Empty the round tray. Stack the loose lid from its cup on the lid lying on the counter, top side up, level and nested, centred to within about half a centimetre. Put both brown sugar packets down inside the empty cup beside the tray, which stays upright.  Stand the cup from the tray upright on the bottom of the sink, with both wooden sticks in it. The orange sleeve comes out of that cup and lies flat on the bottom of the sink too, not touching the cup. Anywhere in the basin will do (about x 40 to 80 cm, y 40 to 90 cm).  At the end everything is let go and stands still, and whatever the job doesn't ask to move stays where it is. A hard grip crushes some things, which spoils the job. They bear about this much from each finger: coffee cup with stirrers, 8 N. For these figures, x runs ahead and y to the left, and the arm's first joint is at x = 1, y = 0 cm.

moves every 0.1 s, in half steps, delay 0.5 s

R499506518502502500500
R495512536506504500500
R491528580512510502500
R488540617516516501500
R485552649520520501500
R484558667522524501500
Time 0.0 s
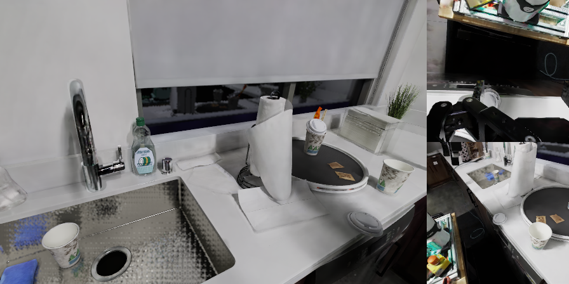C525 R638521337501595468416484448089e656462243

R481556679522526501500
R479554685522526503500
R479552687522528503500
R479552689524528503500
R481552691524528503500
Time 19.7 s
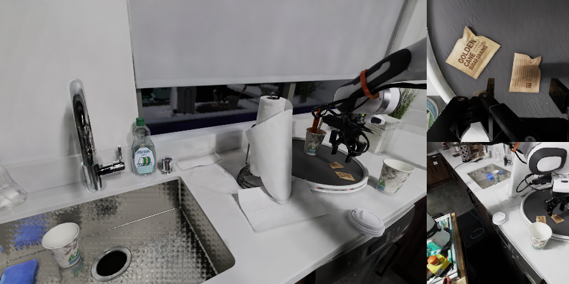C525 R640601438501600503469498595066e629485329

R501502514500506504500
R500500512500506504500
R500498512500506504500
R500500510500506504500
R500500508498506502500
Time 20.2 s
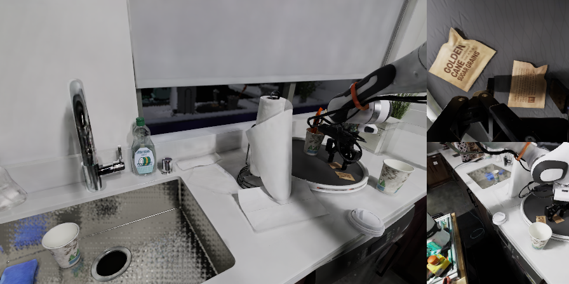C525 R640612440502600500470501595066e628492334

R500502506
hold
hold
R500500494
R500498494
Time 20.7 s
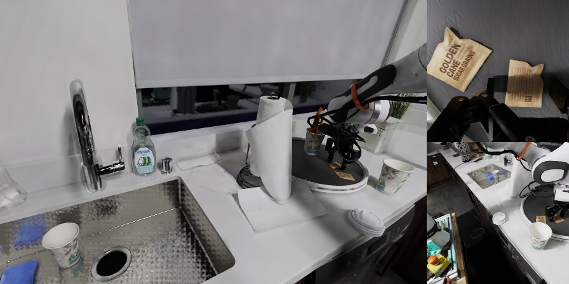C525 R640612441501600501471499596066e629493335

R502496494
R504496496
R504498496
R504498498
R504498498
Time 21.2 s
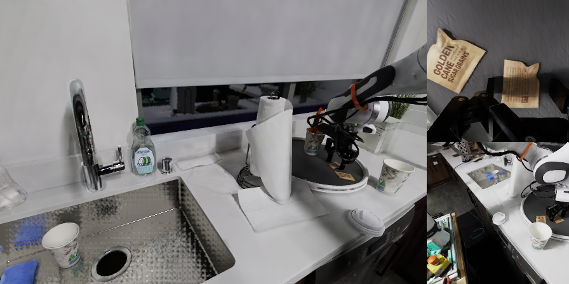C525 R640613442500600500473500596066e630494336

R504498498
R504498498
R504498498
R502498498
hold
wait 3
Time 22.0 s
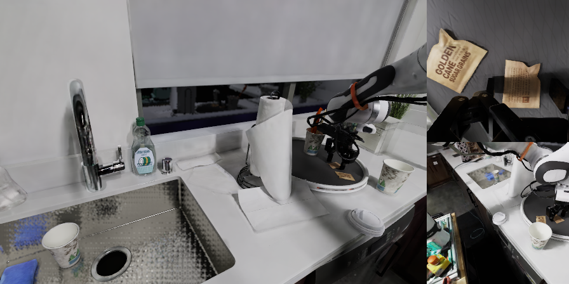C525 R640613442500600500472501596066e630494336

R500498498500500500460
R500498498500500500460
R500498498500500500460
R500500496500500500468
R500504494500500500478
R500504494500500500481
R500504494500500500481
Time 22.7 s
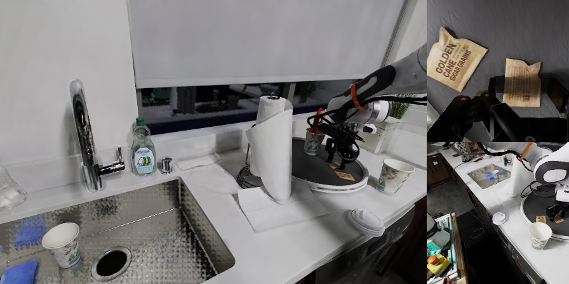C525 R640612442501600500472500596058e630494336

R500504494500500500482
R500504494
R500504494
R500504494
R500504496
R502486498
R502468498
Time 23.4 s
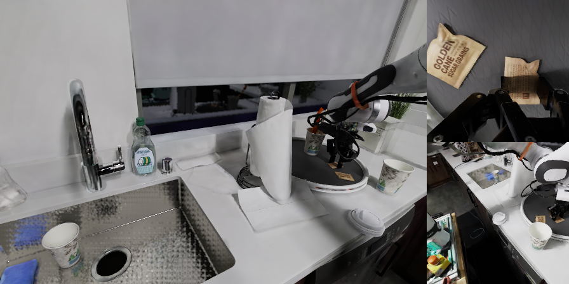C525 R640612442501600500472500596039e630494335

R515432485496488506490
R525396471492478510490
R542372452487462520490
R558362438483450527490
R567372427481442533490
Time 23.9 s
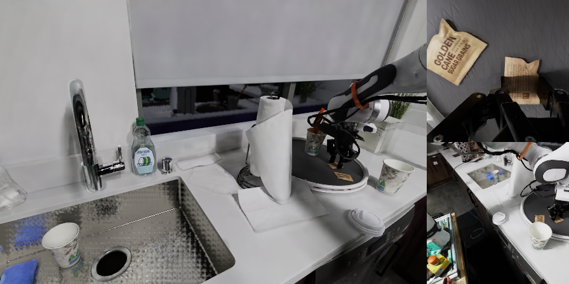C525 R640612442501600500472501596039e630493335

R565386426481440535490
R559408430481438537490
R556422436483438537490
R556440440483436537490
R560450442483436537490
